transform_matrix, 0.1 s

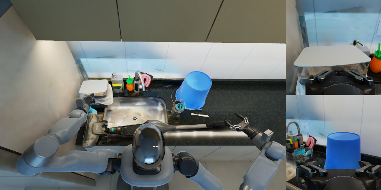R 306 -570 280, 84 47 -26, 49 -87 -1, 103. L 507 398 240, 89 -5 -45, -5 -100 0, 0. Camera -145 33 1204, 56 -1 -83, 0 -100 2
right matrix: 0.232 0.490 0.840 0.306 0.121 -0.872 0.475 -0.570 0.965 -0.008 -0.262 0.280; gripper: 0.103
left matrix: 0.450 -0.048 0.891 0.507 -0.018 -0.999 -0.045 0.398 0.893 0.004 -0.451 0.240; gripper: 0.000

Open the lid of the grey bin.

left matrix: 0.437 -0.048 0.898 0.536 -0.024 -0.999 -0.042 0.401 0.899 -0.003 -0.437 0.289
